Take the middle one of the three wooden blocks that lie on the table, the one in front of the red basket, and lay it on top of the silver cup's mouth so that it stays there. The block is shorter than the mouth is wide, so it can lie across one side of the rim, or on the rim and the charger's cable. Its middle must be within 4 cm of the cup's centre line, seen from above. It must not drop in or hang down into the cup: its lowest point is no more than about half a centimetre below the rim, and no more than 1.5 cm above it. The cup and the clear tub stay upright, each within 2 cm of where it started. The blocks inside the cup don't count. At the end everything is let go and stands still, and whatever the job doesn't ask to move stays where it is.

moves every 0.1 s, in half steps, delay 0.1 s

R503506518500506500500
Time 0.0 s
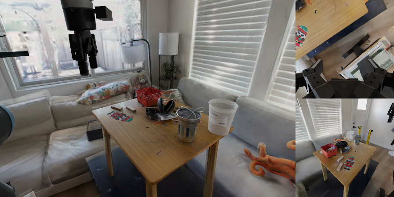C523 R457527363501600501506501400085

R505512538500512500500
R512526571500520500495
R514534591500522502495
R518550615500526502490
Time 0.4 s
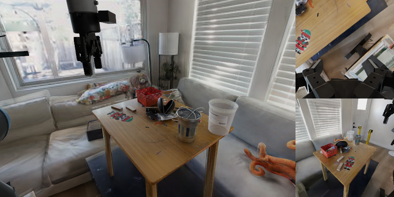C523 R459531374502600501495501400080

R518558625498528502495
R519566631498530502491
R519568629498532502495
R519574627500532500491
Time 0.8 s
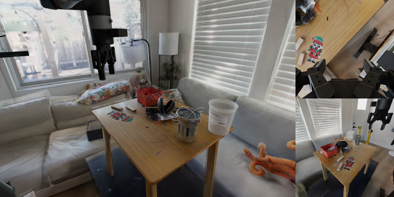C523 R463541397501600501477501403071

R518578625500534500494
R518582623500534502490
R517584619498534502494
R517588617498534502491
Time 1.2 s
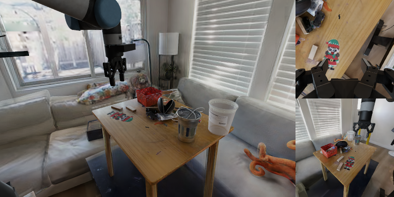C523 R467555420501600501456501410061

R516590615498532502495
R515596609498532502491
R512598606498530502494
R509594590498530500490
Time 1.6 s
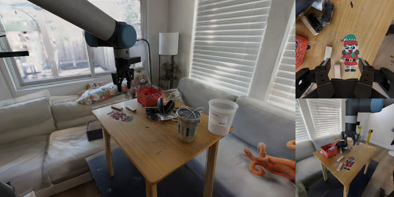C523 R470571440501600500438500421052

R509588578500528502494
R507576556500524502495
R504566544500522502500
R499548527498514500500
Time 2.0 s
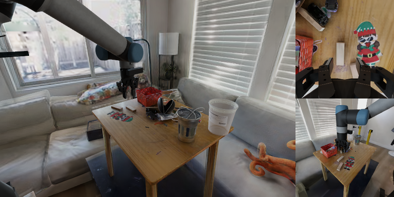C523 R472585452500600501426501432046

R497536517498510500500
R497520507
R498512502
R498508500
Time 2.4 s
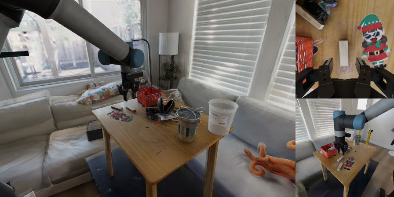C523 R472588454500600500423501436046

R496508499
R496508499
R498504498
R498504498
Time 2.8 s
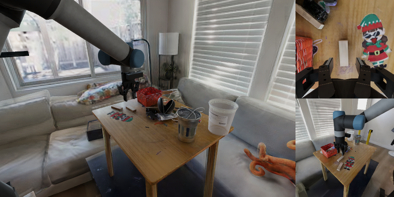C523 R472589454500600500424500436046

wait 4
R502516502
R505532503500498500500
R505546503
R502550502500496500500
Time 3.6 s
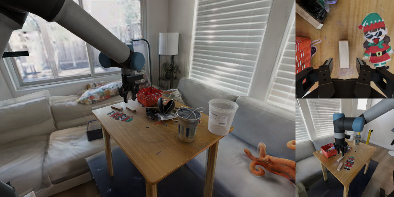C523 R472594455500600500424500435046

R502546500500496500500
R502540500
R502532500
R502528500
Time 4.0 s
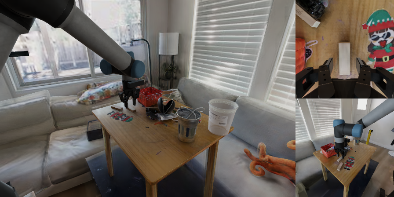C523 R473601455500600500425500434046

R500518498
R500512498
R502506500
hold
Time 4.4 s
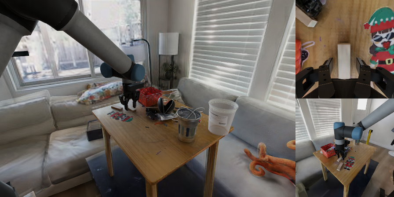C523 R472604455500600500425500434046

hold
hold
R502498500500498500460
R502498500500498500460
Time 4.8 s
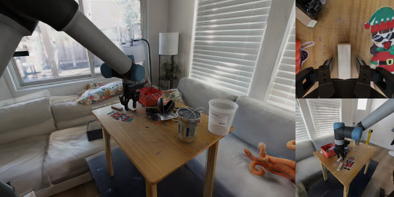C523 R472604455500600500425500433045

R502498500500500500460
R502498500500500500469
R500498500500500500477
R500498500500500500477
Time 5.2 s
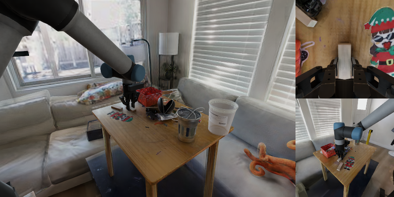C523 R473604455500600500426500433023

R502478500500500500477
R502456500
R508418490500502500490
R515392483
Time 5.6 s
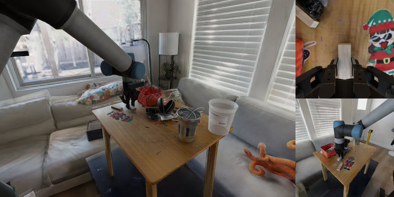C523 R473598454499600499426499433023

R535372463502506500490
R549368448502506498490
R567382424502508498490
R573394413502506498490
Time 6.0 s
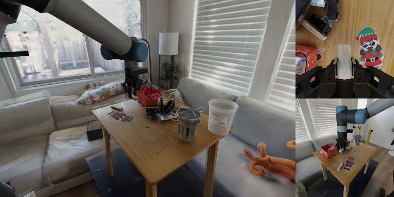C523 R481577445500600499423499436023

R584418400502508500490
R586432396502508500490
R590452389502510500490
R592462386502508500490
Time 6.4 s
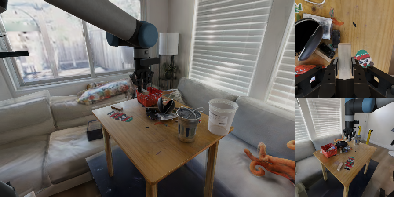C523 R497565426500600500420499440023

R594476384500508500490
R591484382500508500490
R591494382500508498490
R592498384502508498490
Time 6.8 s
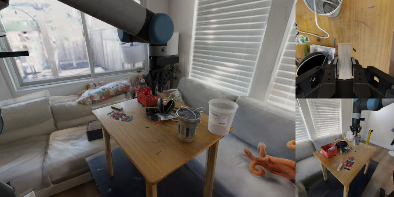C523 R514563405499600500417499445023

R582504396500508498490
R573508406500508500490
R559512427
R551512439502504500490
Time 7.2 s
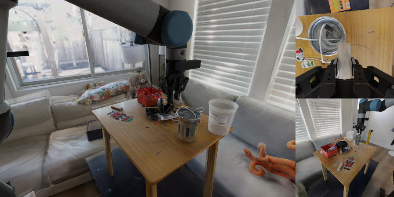C523 R528564387500600500414499449023

R535510461
R525508471
R510506488
R505502495
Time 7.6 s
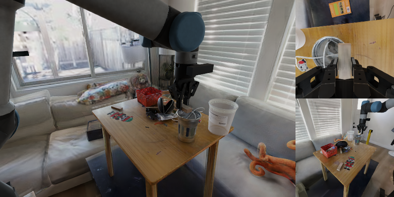C523 R533566381500600500414500450023

hold
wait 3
R500514502
R499524506
R499530506
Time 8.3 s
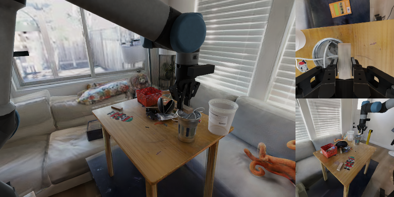C523 R534567381500600500414500450023

R499528506
R498526502
R496522503
R496516503
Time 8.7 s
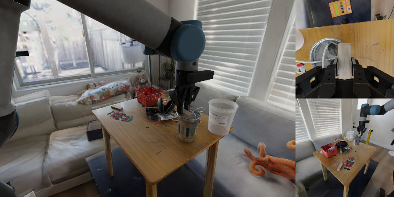C523 R534572382500600500414500450023

R496512503
R496508503
R496506503
R496504503
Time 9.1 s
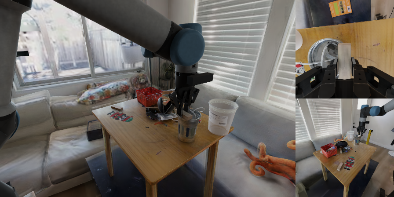C523 R534573382500600500414500450023

R496502503
hold
R498500500500500500517
R498500500500500500517
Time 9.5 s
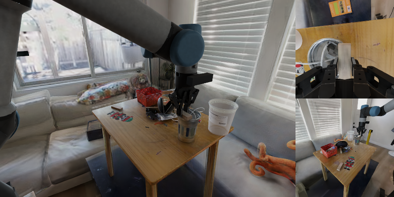C523 R534573382500600500414500450023

R498496500500500500517
R500494500500500500511
R500476500
R502456500
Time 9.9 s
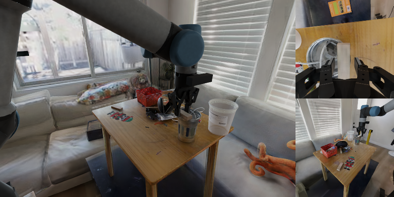C523 R533573382499600500414500450040

R498422498
R495400497
R488400492
R484414489
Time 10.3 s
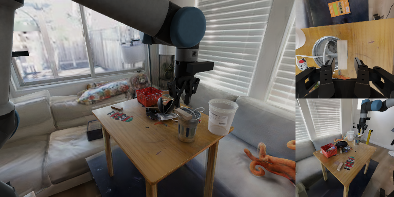C523 R532559382499600500414499450040

R483440487500500498540
R488454488500502498540
R495474493500502498540
R499482494502500498533
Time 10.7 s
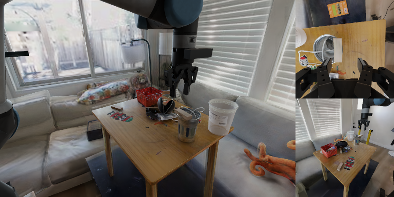C523 R529552380499600500413499450064

R503488495502500498521
R503488495500500498510
R504488497
R504488497
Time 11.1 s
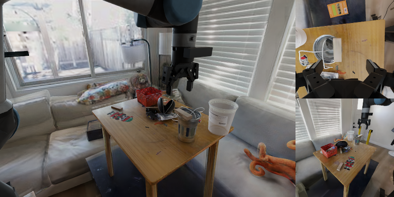C523 R529552380499600499413499450085

R502492500
R502494500
hold
hold
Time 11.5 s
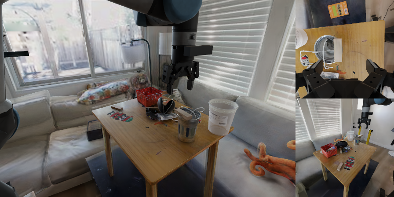C523 R529551380499600500413499450085

hold
hold
hold
hold
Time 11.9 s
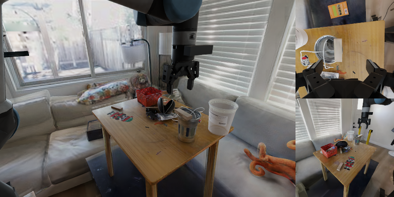C523 R529551380500600500413499450085

hold
hold
hold
hold
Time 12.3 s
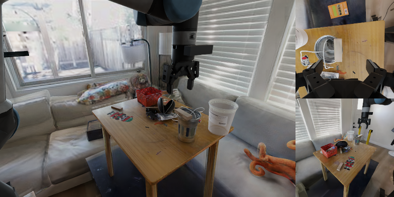C523 R529551380500600500413499450085

hold
hold
hold
hold
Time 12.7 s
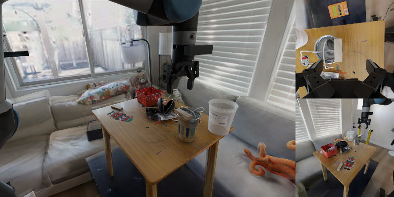C523 R529551380500600500413499450085

done
